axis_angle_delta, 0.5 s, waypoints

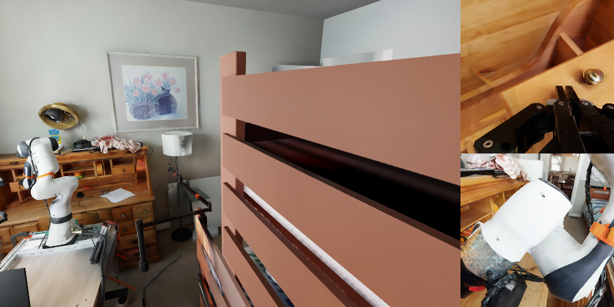R 591 424 202, 57 46 -68, -10 86 50, 7. Camera -1668 -699 1016, 92 -27 -28, -28 -96 0

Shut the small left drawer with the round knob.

position: 7.1 0.7 -0.1; rotation: -0.71 0.70 -0.07 0.9; gripper: 0.7
